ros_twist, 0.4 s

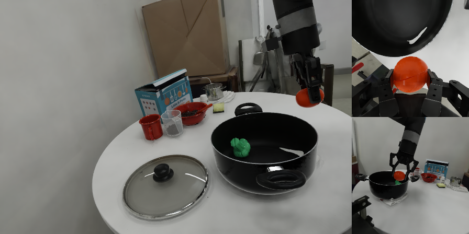R 331 -104 180, -23 12 -97, 48 -85 -22, 50. Camera 206 454 405, 69 -61 -40, -71 -67 -21

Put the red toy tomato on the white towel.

twist: {linear: {x: -0.055, y: -0.069, z: -0.225}, angular: {x: 0.00, y: 0.00, z: 0.00}}
gripper: {position: 0.011}
